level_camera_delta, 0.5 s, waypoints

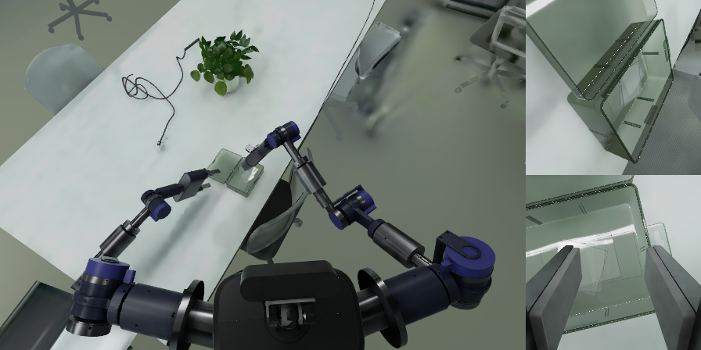R -79 1166 697, -31 91 28, 68 0 74, 33. L -249 1194 625, 60 59 54, 54 -80 27, 89. Camera 1286, -2 88 47, 100 2 0

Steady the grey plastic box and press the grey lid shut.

R545536518512475512499 L500500500500500500501
